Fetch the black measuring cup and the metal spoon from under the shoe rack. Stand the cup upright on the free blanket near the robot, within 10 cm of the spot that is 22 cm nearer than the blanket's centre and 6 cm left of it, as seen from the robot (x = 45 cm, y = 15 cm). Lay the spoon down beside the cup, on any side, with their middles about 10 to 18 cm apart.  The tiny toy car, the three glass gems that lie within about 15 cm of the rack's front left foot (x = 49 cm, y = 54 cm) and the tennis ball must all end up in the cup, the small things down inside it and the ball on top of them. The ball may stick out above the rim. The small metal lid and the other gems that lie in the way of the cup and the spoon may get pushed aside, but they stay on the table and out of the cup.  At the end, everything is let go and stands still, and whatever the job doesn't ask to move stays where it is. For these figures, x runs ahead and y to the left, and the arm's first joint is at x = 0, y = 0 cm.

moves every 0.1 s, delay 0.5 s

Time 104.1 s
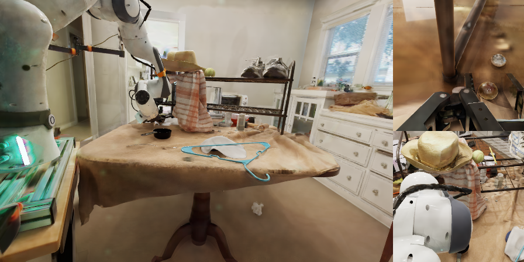C514 R443565543502553585600500497034e424434432

R499501498
R499501498
R499500498499500500466
R499499498499500500466
R499499498499500500469
R500499497499500500478
R500499497499500500481
R500499497499500500481
R500499497499500500481
R500499497
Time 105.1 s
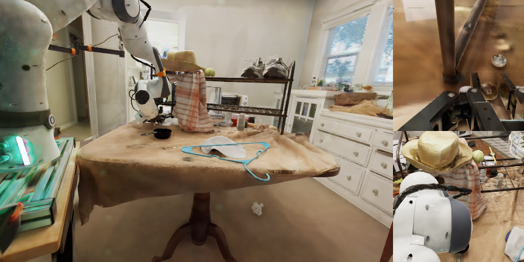C514 R443564543502553585600500498019e424434432

R500499497
R500499497
R500499498
hold
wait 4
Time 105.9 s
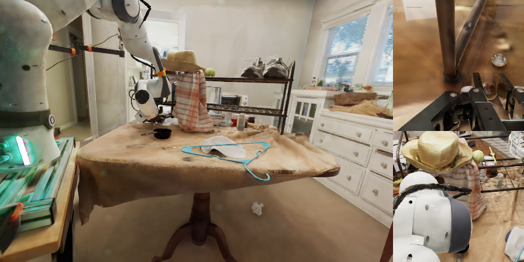C514 R443564542502553585600500497019e424434432

R500492494
R500484490
R499474482
R499465475
R503457466502500500490
R506453458501500500490
R513453444498500501490
R519455434496499501490
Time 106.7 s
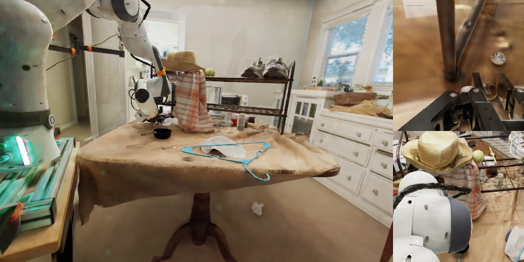C514 R443564540502556583600500498019e423431431

R524457427494499501490
R526458424493500501490
R525462423493500501490
R523466424493499501490
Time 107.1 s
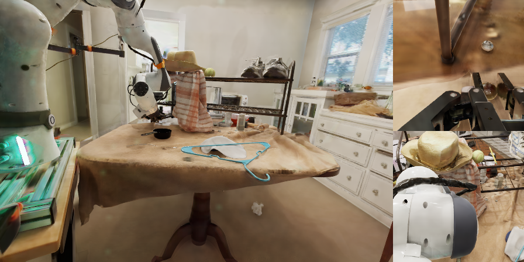C514 R446557528502559581600500497019e422422423

R521476424492499501490
R519484425492499502490
R516495433493499502490
R514502440494498502490
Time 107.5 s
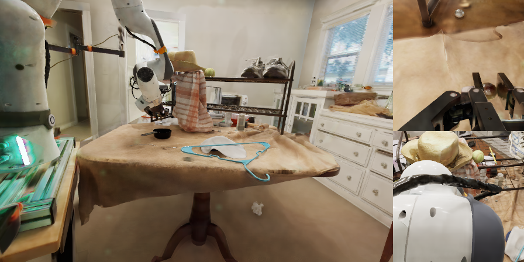C514 R457549504503568573600500497019e421411410

R509512459497498502490
R504520475
R499523492503498502490
R497526503504497501490
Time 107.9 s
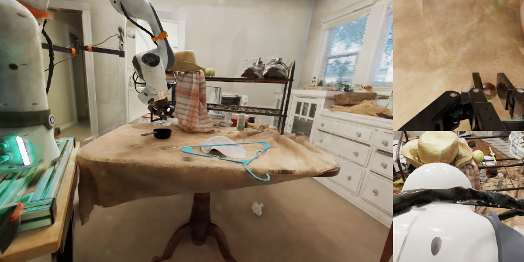C514 R466546480503577564600499496019e419404399

R497520510505497501490
R500512515506498501490
R503504518507498500490
R505499520507498500490
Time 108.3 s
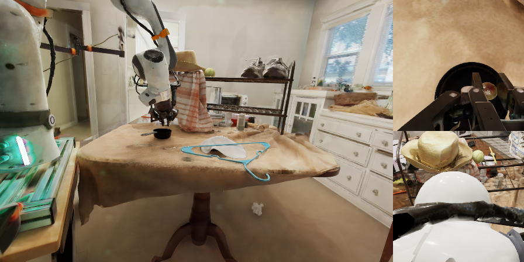C514 R470551465503582558600499495019e420403396

R505497519507498500490
R505497519507499500490
R504499515506499500490
R503501509504499500490
